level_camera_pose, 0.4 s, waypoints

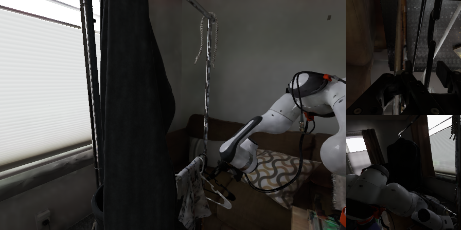R 221 549 912, -51 79 34, -56 0 -83, 38. Camera 838, 0 19 98, 100 0 0
R555637478449579534444500417038

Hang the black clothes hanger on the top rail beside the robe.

R556637478449579534444500417000
